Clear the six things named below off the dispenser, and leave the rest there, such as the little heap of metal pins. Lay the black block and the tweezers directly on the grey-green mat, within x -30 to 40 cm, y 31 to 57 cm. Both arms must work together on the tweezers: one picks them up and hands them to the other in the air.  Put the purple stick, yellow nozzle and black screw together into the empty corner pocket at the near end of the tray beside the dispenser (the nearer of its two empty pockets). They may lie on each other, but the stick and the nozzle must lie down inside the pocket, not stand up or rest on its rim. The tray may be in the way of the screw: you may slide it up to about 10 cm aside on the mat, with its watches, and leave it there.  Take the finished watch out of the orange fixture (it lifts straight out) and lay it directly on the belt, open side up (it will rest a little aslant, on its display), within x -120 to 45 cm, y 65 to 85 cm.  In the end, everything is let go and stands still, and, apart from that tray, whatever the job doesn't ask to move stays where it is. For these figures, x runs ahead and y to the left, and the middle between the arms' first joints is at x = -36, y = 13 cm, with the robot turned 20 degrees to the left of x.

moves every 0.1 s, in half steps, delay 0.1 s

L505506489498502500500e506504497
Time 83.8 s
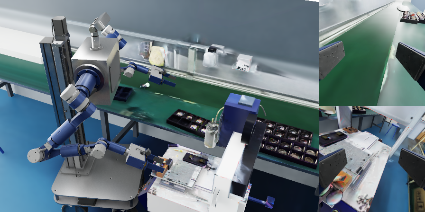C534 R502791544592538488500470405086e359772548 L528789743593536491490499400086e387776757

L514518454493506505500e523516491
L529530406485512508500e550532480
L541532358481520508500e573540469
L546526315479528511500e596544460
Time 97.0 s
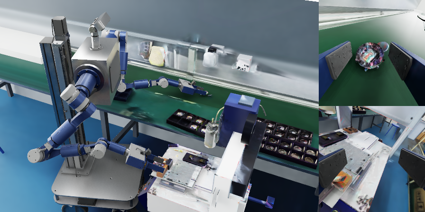C534 R502791544592538488500470405086e359772547 L579807740594534507513484402061e438779711

hold
L500492500
L498482500
L492478499
L486478498
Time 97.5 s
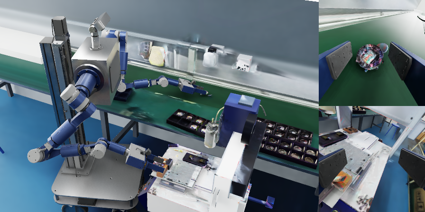C534 R502791544592538488500470405086e359772547 L579804740594534507513484402061e437778711

L484478498
L490486497
L488490498
L484488498
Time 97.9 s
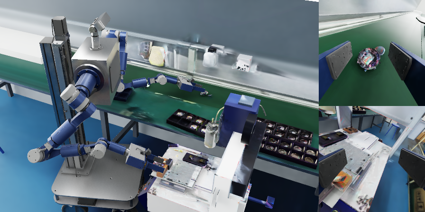C534 R502791544592538488500470405086e359772547 L576801740594534507513484402061e435778709

L490494497
hold
hold
hold
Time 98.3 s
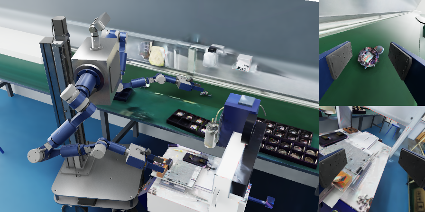C534 R502791544592538488500470405086e361773547 L574800740594534507513484402061e434778708

R504502498e506504499
R515508492502502504500e524516499
R531514486503506510500e550530500
R544516482505508511500e573540501
R552514481508510513500e589544499
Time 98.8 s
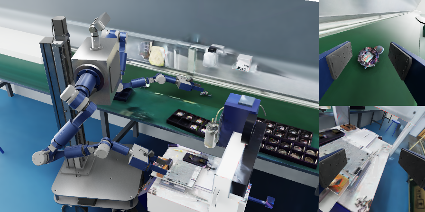C534 R507794541589543485498472404086e370778547 L574800740594534507513484402061e434778708

R558510481508510515500e605542499
R560502482508510515500e615536498
R557494485510512515500e619526497
R551488490510510515500e617516498
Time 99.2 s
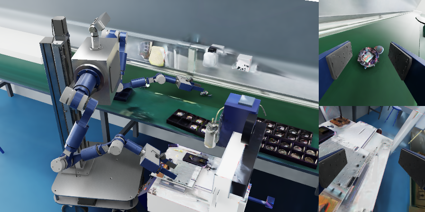C534 R519796537581555482493478403086e391784547 L574800740594534507513484402061e434778708

R544482495510508515500e609508499
R536480498507508511500e593500499
R526480499505506507500e568496498
R514488498505504505500e542496499
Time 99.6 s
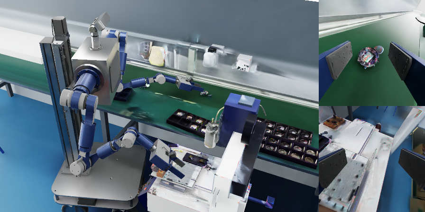C534 R526792536575563480489483402086e409786546 L574800740594534507513484402061e434778708

R506494499e516498500
hold
hold
hold
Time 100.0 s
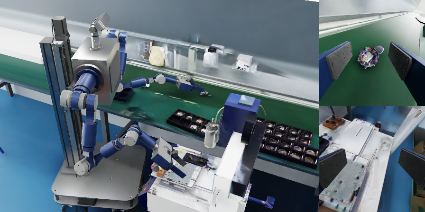C534 R527791536574564481488484402086e414785546 L574800740594534507513484402061e434778708

hold
R502504498e500500500
R509512493502502504500e510498499
R518524486507506507500e526496497
R528532480509508509500e538494495
R535540475512510513500e550490494
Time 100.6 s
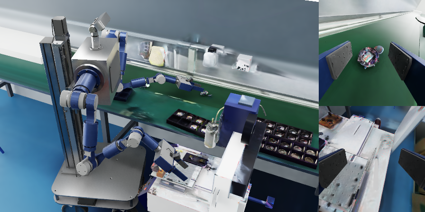C534 R530795534571567481486487402086e417785546 L574800740594534507513484402061e434778708

R539546475514512516500e562486494
R541548477516514518500e568480494
R542550479517514520500e572476493
R542550481517514522500e574470493
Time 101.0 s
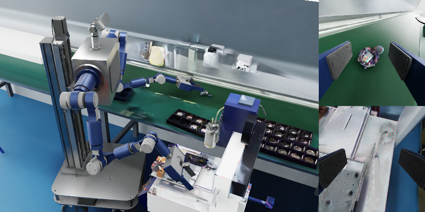C534 R539807528558579483477496403086e432780544 L574800740594534507513484402061e434778708

R538548485517514524500e575464491
R531542490515514524500e573460491
R525536493513514525500e572456493
R520530496513514525500e570452493
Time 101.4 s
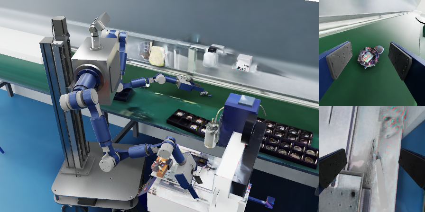C534 R546817525541590487466502406086e447772543 L574800740594534507513484402061e434778708

R514522498511512525500e566448494
R508516499509510523500e560448495
R502510502507510521500e552450496
R496504502507510521500e546452494
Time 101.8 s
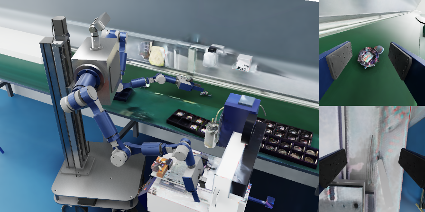C534 R547822525523597491457502410086e459762542 L574800740594534507513484402061e434778708

R494500501506508517500e538456495
R494498501504506514500e528466497
R494498501501504510500e520474500
R498498500501502506500e512484499
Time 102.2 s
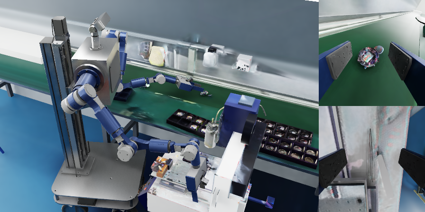C534 R546822525512599493453500412086e466755541 L574800740594534507513484402061e434778708

Re506494499
hold
hold
hold
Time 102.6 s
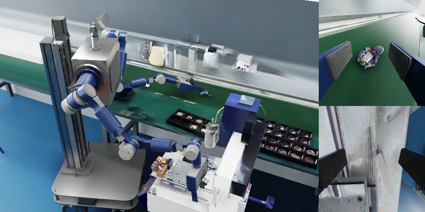C534 R545822525511599494453500412086e467753541 L574800740594534507513484402061e434778708

hold
R502504500500500500460
R506506501500498500460
R512512501500498500462
R516518502500498500475
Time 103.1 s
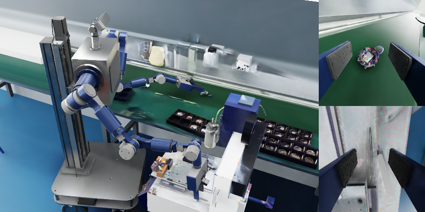C534 R546823525511599494453500412043e467753541 L574800740594534507513484402061e434778708

R514522500500498500490
R510522497
R507520495
R507518495
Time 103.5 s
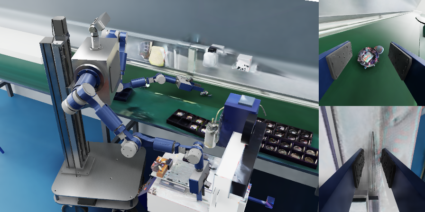C534 R549828525511599494454499411027e470750542 L574800740594534507513484402061e434778708

R506512497
R504506500
R502502500500500500473
R502500500500500500473
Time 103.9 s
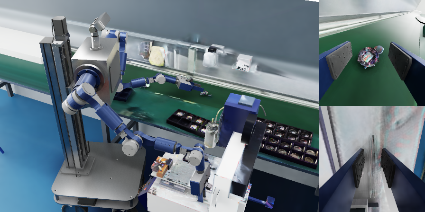C534 R550829525511599494454500411006e471748542 L574800740594534507513484402061e434778708

R500500500500500500494
R500500500500500500495
R500500500500500500495
R500496498
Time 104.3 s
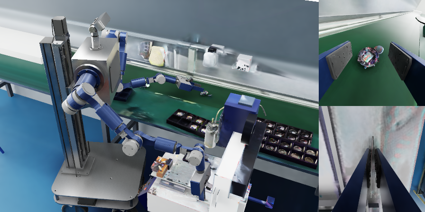C534 R550829524511599494454500411006e471748542 L574800740594534507513484402061e434778708

R500492498
R497484492
R497480488
R494478487
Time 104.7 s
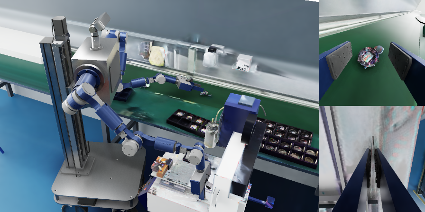C534 R550826523511599494454499411006e471748541 L574800740594534507513484402061e434778708

R495478489
R495478493
R496476497
R494476499
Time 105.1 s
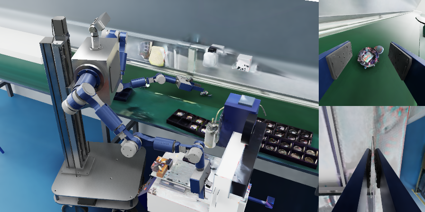C534 R549821522511599494454500411006e470749540 L574800740594534507513484402061e434778708

R494476499
R494474499
R492474499
R490478503
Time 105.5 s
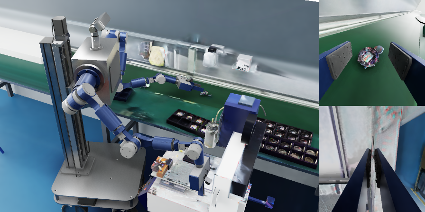C534 R547816522512599494454500411006e469750539 L574800740594534507513484402061e434778708

R489480505
R487480506
R485480506
R485482508
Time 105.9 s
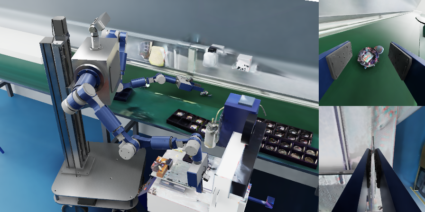C534 R545812523512599494454500411006e467751538 L574800740594534507513484402061e434778708

R485482508
R485480508
R485480508
R487486506
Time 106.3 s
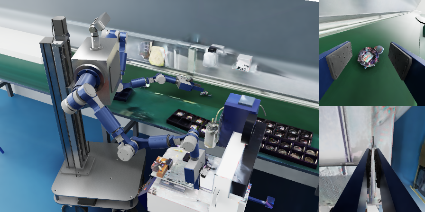C534 R542807525512599494454500411006e466753538 L574800740594534507513484402061e434778708

R490490503
R496496502
hold
hold
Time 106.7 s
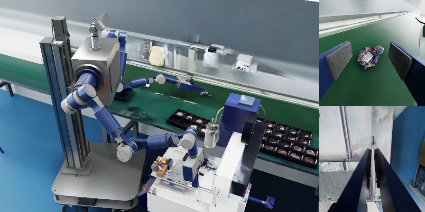C534 R540806525512599494454500411006e465754538 L574800740594534507513484402061e434778708

hold
R499500504e500502504
R498504518500506502495e504504514
R499508538500512504495e507504525
R499510559502516504495e509508539
R495512577502520504495e508510551
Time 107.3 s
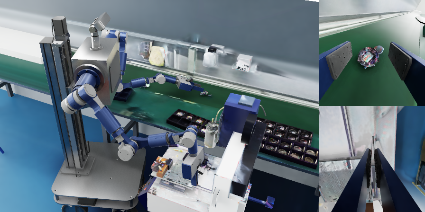C534 R540808532509599494447499415006e466755544 L574800740594534507513484402061e434778708

R493510592501524506495e510510563
R490506602501526506495e511506573
R487500610500530504495e508504582
R484496619499532504495e505500586
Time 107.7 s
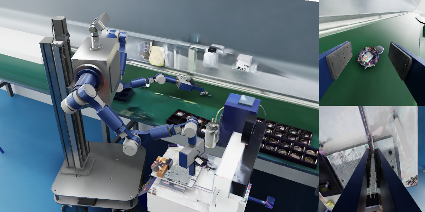C534 R538809553504600493430498429006e468756558 L574800740594534507513484402061e434778708

R481490623499534504495e503494590
R479480624498536502495e499490593
R477472622496536500495e495486593
R475466620496536499495e491482594
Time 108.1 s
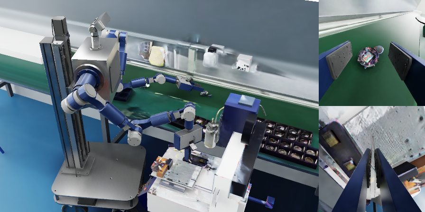C534 R534806575501600490415495448006e468755574 L574800740594534507513484402061e434778708

R472462614498536498495e487480590
R469458607498536496495e486476584
R470454596498534496495e483474577
R470454586500530496495e482472569
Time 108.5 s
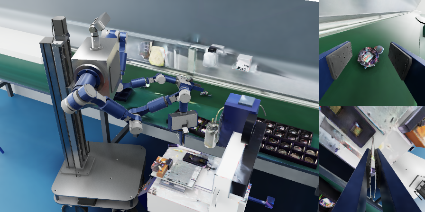C534 R528797600500599488403497477006e466750594 L574800740594534507513484402061e434778708

R473456576500528496495e481474561
R475460561500524496495e484476550
R478466549500520496495e485480540
R484476534500516496495e488484530
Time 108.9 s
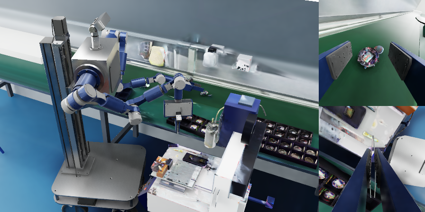C534 R523788613501599487400500496006e463745604 L574800740594534507513484402061e434778708

R490486519500508498495e494490517
R497494508e499496506
hold
hold
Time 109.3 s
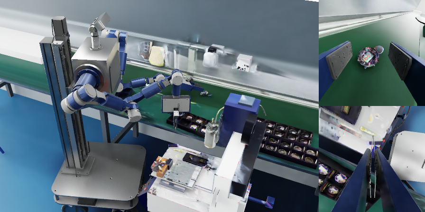C534 R521787616501599487400501500006e461744607 L574800740594534507513484402061e434778708

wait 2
L503498492498502502500e504498498
L511498462497510504500e510498499
L520494421495520505500e518500502
L526486382495530507500e527500505
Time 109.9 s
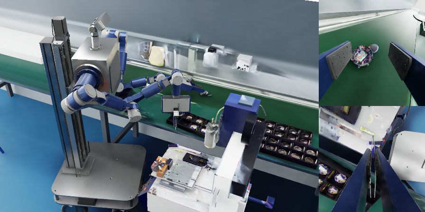C534 R521787616501599487400501500006e461744608 L576799732593537500507482402061e437777708

L523478348495542509500e535498506
L514468319497552508500e543496507
L493458297499560508500e547494506
L467452286503568508500e551492508
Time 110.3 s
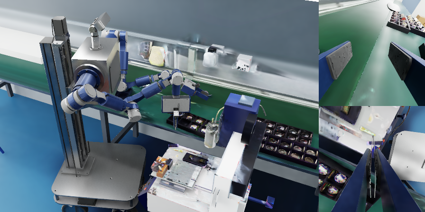C534 R521787616501599487400501500006e461744608 L579794694584542465471479406061e445777710

L437448288508576503500e553490507
L409450300512580501500e553488507
L385454321516580498500e553486507
L367462353520580496500e551484506
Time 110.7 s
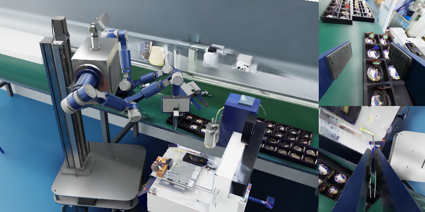C534 R521787616501599487400501500006e461744608 L560783651551548429424486436061e455774711

L359472386521578493500e547482504
L365482420521572491500e543482505
L379490451521562491500e537484505
L398496472517550494500e529486504
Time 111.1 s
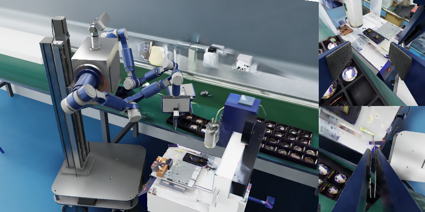C534 R521787616501599487400501500006e461744608 L532779632512559420401498483061e464771712

L426500487513538494500e520490502
L459502495508522497500e512494501
L486500500504508500500e504498501
hold
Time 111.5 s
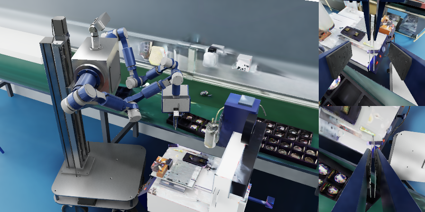C534 R521787616501599487400501500006e461744608 L521779630499564423400500501061e467769712

hold
hold
hold
L500506496500498500470
L497512494500496500470
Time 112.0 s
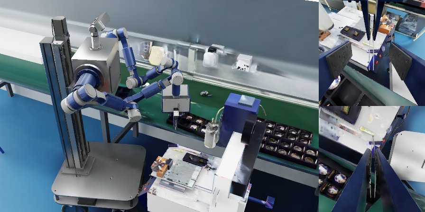C534 R521787616501599487400501500006e461744608 L521779630499564423400501501051e467769712

L497514494500498500488
L500512496
L500510496
L500508496
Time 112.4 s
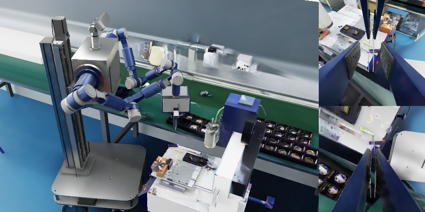C534 R521787616501599487400501500006e461744608 L521782629500564423400501500032e466770712

L500508496500498500500
L500508496
L500508496
L500508496
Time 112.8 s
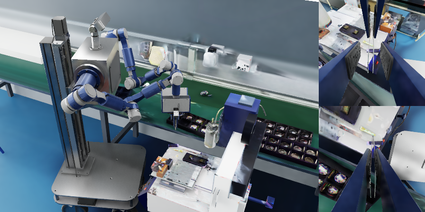C534 R521787616501599487400501500006e461744608 L521784628501564423400501499032e465771712

L500506496
L500506496
L500508496
L500508496
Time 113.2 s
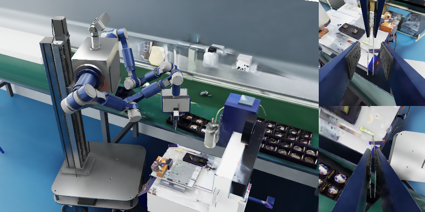C534 R521787616501599487400501500006e461744608 L521785627501564423400501499032e464771712

L500508498
L500506498
L500504498
L500502498500500500469
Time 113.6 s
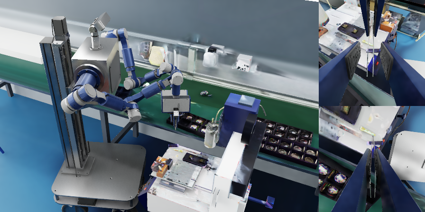C534 R521787616501599487400501500006e461744608 L521786627501564423400501499032e464771712

L500500500500500500469
L500500500500500500491
L500500500500500500492
L500500500500500500492
L500500500500500500492
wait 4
R500500500500500500515
R500500500500500500515
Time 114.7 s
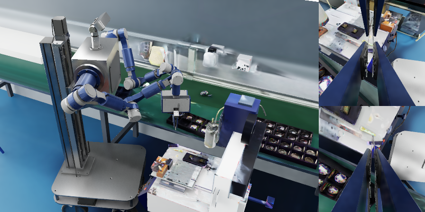C534 R521787616501599487400501500013e461744608 L521787627501564423400501499008e464772712

R500500500500500500507
hold
hold
hold
R499498494500500500518
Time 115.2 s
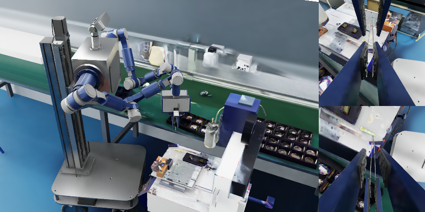C534 R521787616501599487400501500020e461744607 L521787627501564423400501499008e464772712

R501494490500500500518
R500490484500500500505
R500486480
R501484478
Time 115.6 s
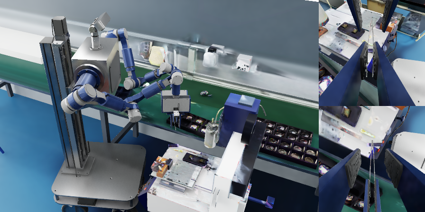C534 R521785613501599487400501500038e462744606 L521787627501564423400501499008e464772712

R501484476
R501484476
R499484478
R500488482
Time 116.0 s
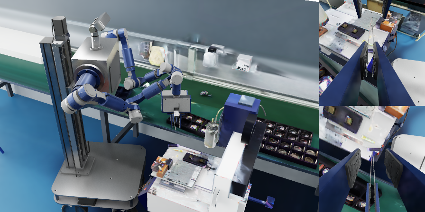C534 R521781608501599487400501500038e464744604 L521787627501564423400501499008e464772712

R500492486
R501496492
hold
hold
